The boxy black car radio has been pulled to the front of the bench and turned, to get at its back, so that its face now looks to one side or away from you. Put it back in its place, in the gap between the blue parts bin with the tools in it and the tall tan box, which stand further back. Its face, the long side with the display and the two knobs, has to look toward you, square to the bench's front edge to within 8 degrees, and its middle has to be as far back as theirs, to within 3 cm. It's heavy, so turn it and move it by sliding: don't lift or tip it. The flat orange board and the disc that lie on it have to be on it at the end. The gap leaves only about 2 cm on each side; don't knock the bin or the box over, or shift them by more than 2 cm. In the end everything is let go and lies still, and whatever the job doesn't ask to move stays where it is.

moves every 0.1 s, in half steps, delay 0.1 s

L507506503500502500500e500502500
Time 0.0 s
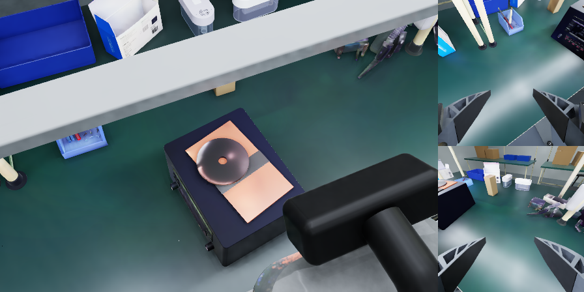C561 R634691374438557554565499576089e655623269 L394691278509584553599499486090e450643195

L525522513498508499500e501504503
L551542528494518500500e500508506
L579560539494528500500e499514508
L605570550494536500500e500518511
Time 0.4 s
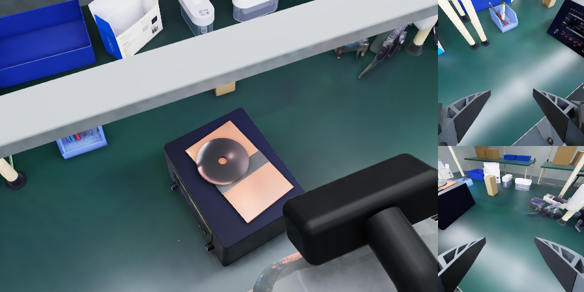C561 R634691374438557554565499576089e655623269 L400697282513586550597498478090e450644195

L629574554494540498500e502520512
L650570556500546496500e503522514
L667564552502548494500e503522514
L679554549505550493500e503522514
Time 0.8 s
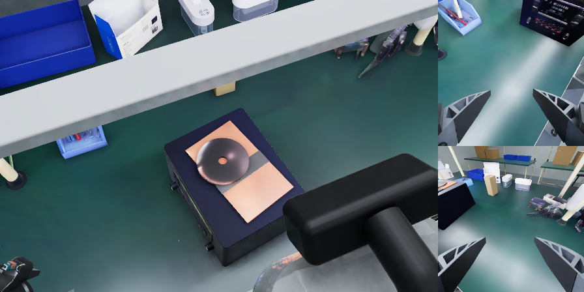C561 R634691374438557554565499576089e655623269 L427712292528587542587496450090e450648198

L686538543508550492500e502522516
L683524533512546492500e505522515
L675510523515544491500e505520513
L659498514513538490500e504518512
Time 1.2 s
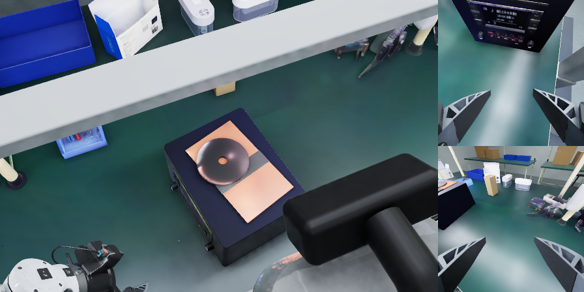C561 R634691374438557554565499576089e655623269 L463720299545583534565496424090e451652200

L632490510513530490500e502514512
L600488505510522491500e501510507
L560492501507514494500e502508505
L524494504503506497500e501504503
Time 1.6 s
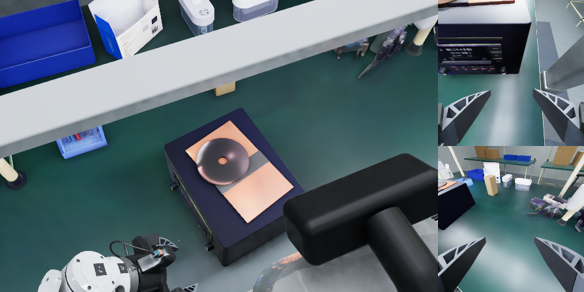C561 R634691374438557554565499576089e655623269 L486719300556577530549499413090e451654202

L506496502
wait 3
R498500504e500498504
R493500512500496496500e506494518
R485502526497490492500e508488538
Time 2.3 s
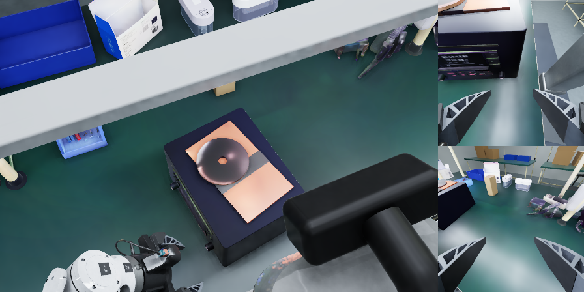C561 R633691375438557554565499576089e655623270 L488718301557577530548499412090e451655202

R475502539496484488500e511482561
R461504551497480486500e509478577
R447508558496476483500e505476593
R430514564494472482500e498478608
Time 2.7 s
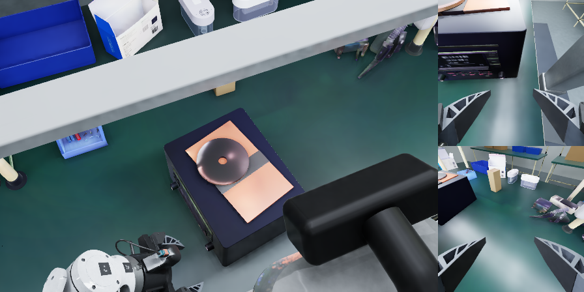C561 R627692383437564545556496583089e656619282 L488718301557577530548499412090e451655202

R411518567496468483500e488482616
R393526564496466483500e476486624
R375532556495464485500e465494626
R357540546496464488500e452502625
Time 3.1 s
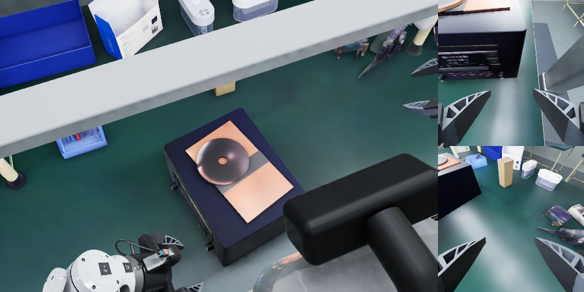C561 R609696395437572529535494593089e653616305 L488718301557577530548499412090e451655202

R345546535496464490500e439512620
R334550518494464493500e429518613
R332552503495464496500e423524602
R336554488495468496500e418530587
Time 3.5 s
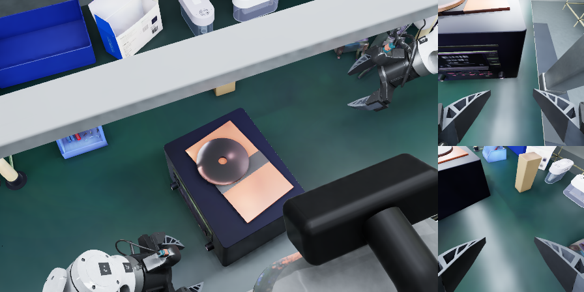C561 R577705401437577511511495599089e641618328 L488718301557577530548499412090e451655202

R341548477496470498500e420534573
R352542466496474500500e423534559
R371538461495478502500e430532544
R394530462497482503500e440526534
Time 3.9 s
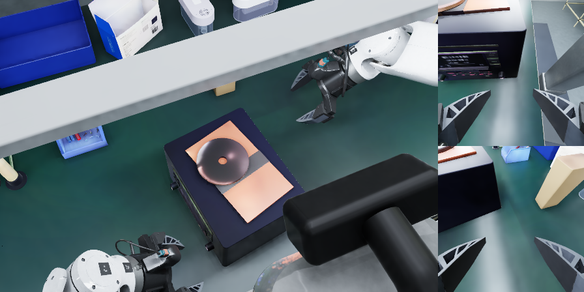C561 R547714396437577495491498600089e626624341 L488718301557577530548499412090e451655202

R423522472497486501500e456520523
R453512483497492501500e473514513
R481504494e490506504
hold
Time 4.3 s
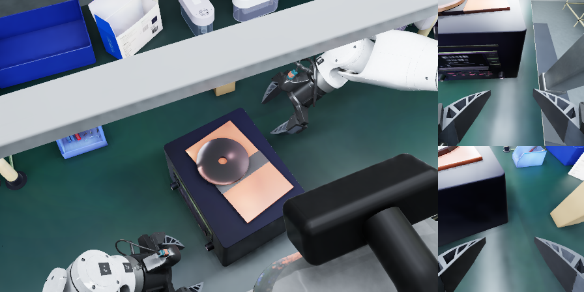C561 R533718391436576489483500598089e618628346 L488718301557577530548499412090e451655202

hold
hold
hold
R490502494500500500460 L510504506500498500460
R479506489500500500460 L521508511500496500460
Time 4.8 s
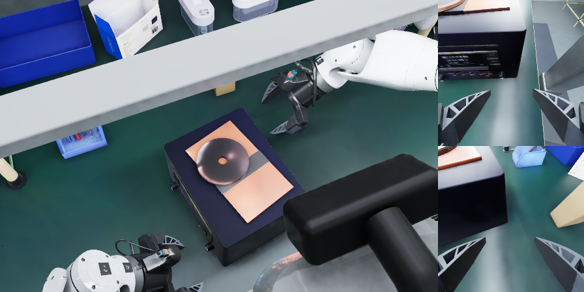C561 R533718391437577489483500599083e618628346 L489718301557577530548499412084e452655202

R470506483500500500460 L528508516502496501460
R470506483500500500460 L526506515502494501460
R472506484499498502460 L526506515502494501460
R481504488499498502471 L519504512502498501470
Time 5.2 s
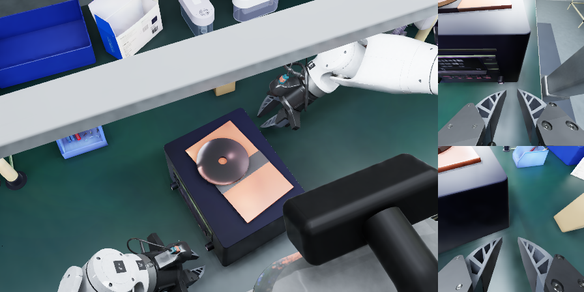C561 R528720388437577489483500599020e616629347 L493720303555577532551500414022e453657203

R484508491500500500489 L517508511500498500487
R482512492 L516514513500496500500
R476514486 L521518513503496499500
R478516486 L521520513502496501500
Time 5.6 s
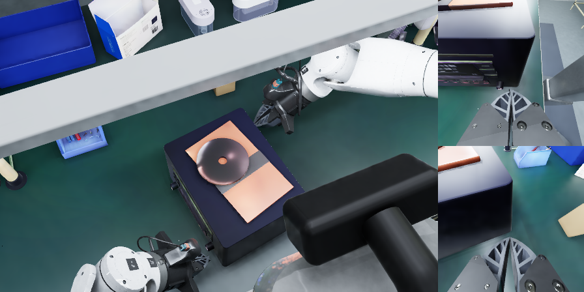C561 R525721387437577489483500599000e614630347 L497722305554577534553500415000e455660204

R478516486 L521522513500496500500
R478516486 L520520515500494500500
R484512491 L515516511
R488500493 L516500509
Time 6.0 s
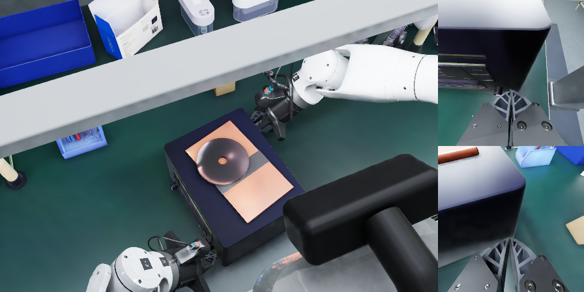C561 R520724384437576489483500598000e612632348 L501726307553577536556500417000e458663205

R488488493 L513488510
R486482492 L512482512
R487480495 L513482510
R487482495 L516480513
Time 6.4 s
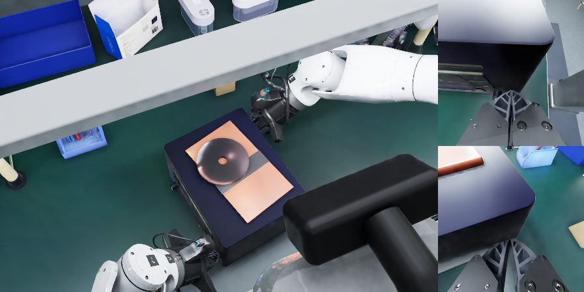C561 R519723383437577489483501599000e612632348 L502725308551578535557499418000e459664206

R483482493 L518476514
R478478495 L521470513506508496500
R474472496 L521464511507514494500
R467468495 L520462510506518496500
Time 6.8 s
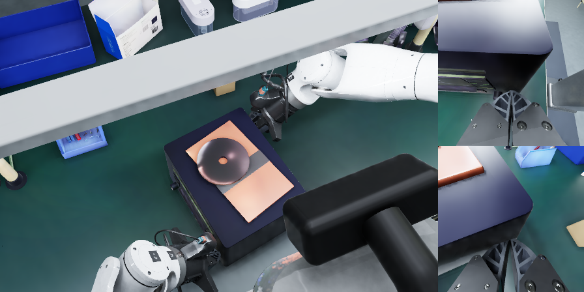C561 R519722383438578490485501599000e612631348 L503724308552579533555499417000e458664208

R464466494500496504500 L518462510506520496500
R457462493501496507500 L518462510505520498500
R454458492501496509500 L516464509505520498500
R459466489499496508500 L513472510505514498500
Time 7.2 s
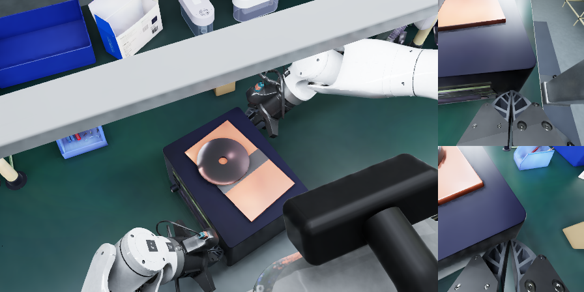C561 R516719384439579491485500599000e611630349 L504719308556578527545498411000e453664212

R458464487500496506500 L511472509505514498500
R456462486500494506500 L512468507505516498500
R459464485499494508500 L510474508505512498500
R459464485499494508500 L510476508505512498500
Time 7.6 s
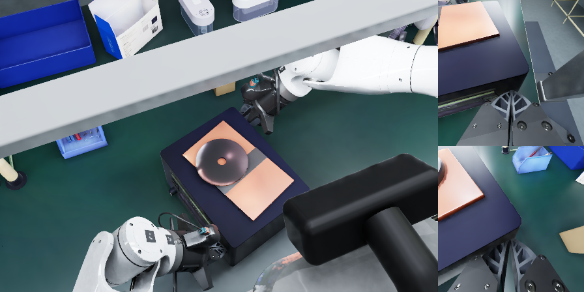C561 R514716384439579491486500599000e610629349 L506715308559578521536498407000e450664216

R457462484499496508500 L510472506503516499500
R459464485499494508500 L510476508503512499500e470490526
R459464485499494508500 L509476510504510500500e465484527
R457464484500494506500 L507474509504512500500
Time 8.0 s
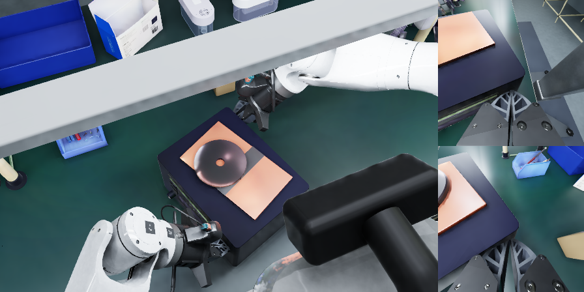C561 R511713384439579491485500599000e609628350 L507712307561578516528498404000e446664220

R461468484500496506500 L505478509504510500500
R459464483499494508500 L507476509504510500500
R458460482497494507500 L510472508503512499500e472486530
R459464483497494507500 L508478508503508497500e470482524
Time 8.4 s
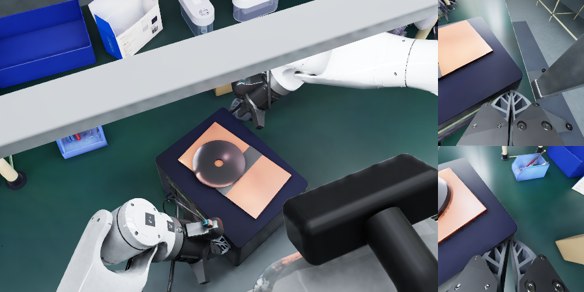C561 R508710384439579491486500599000e608627350 L508709307562578512521498402000e443662224

R461466484500496506500 L504478510504506500500
R461464484500496506500 L505476509504506502500
R462466482499494508500 L505480509504506500500
R460464481499494508500 L508480508e479484513
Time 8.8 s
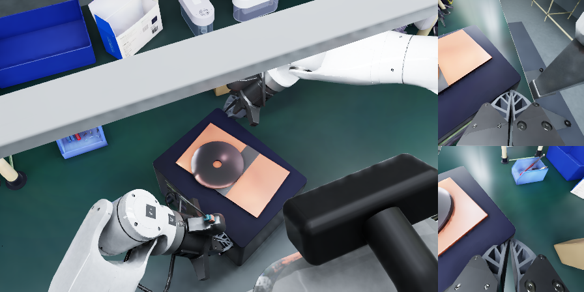C561 R505707384439579491486500599000e606626351 L508705308562578509517498401000e439660228

R458462480500494506500 L508476508e477480514
R460466481500494506500 L505478509
R466472482499494508500 L503486508
R474478480497494507500 L503490508
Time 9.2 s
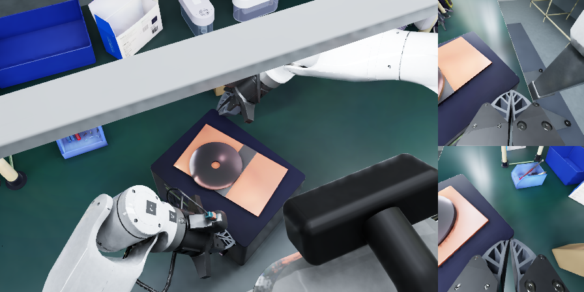C561 R502704384439579492486499599000e605626352 L509702308563577509516498401000e436657230

R482484490498494506500 L494496498
R492488499498494506500 L487502490e481470483
R500494506498496506500 L482508482e480464476
R505500513 L478514476
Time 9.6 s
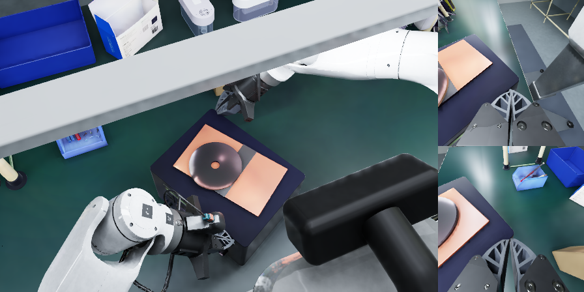C561 R502703384437577489484500599000e604626352 L508702307564577510516500401000e434655228

R505502513 L487508484
R504512506 L494518493499492502500
R500518500 L500526500499486502500
R501522498 L500532496497484501500
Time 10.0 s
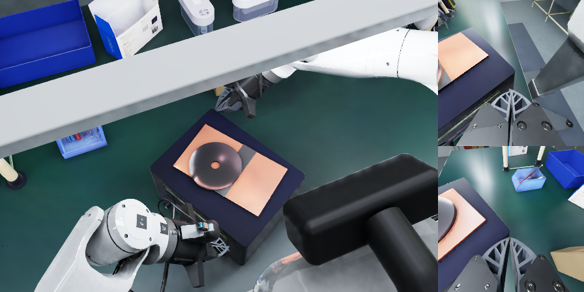C561 R502704386436576489483501599000e604626352 L506705305562577513519500402000e433651224

R502524501 L501530498499484502500
R502524501 L502530496499484502500
R502524501 L503530497500484500500
R502522501 L502530496500484500500
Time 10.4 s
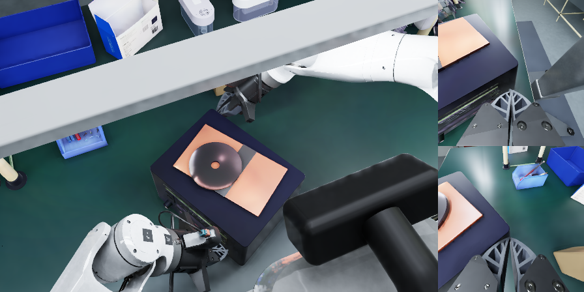C561 R502708386436576489483501599000e603628352 L506711305560578520531500405000e435651220

R503524499 L502532496498484499500
R503524499 L502532496498484499500
R500524500 L501532498500484500500
R500524500 L501532498500484500500
